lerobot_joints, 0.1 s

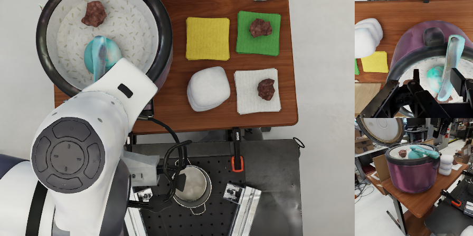R joints -32 -43 54 -153 41 134 -11, 411 139 287, 26 -1 -96, -4 100 -2, 47. Camera 328 50 1003, 7 -2 -100, 0 -100 2
{"j1.pos": -32.0, "j2.pos": -43.3, "j3.pos": 54.4, "j4.pos": -153.3, "j5.pos": 40.5, "j6.pos": 134.2, "j7.pos": -10.6, "grip.pos": 54}

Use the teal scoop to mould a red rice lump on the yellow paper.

{"j1.pos": -30.8, "j2.pos": -43.1, "j3.pos": 57.1, "j4.pos": -152.7, "j5.pos": 42.1, "j6.pos": 134.3, "j7.pos": -6.7, "grip.pos": 55}
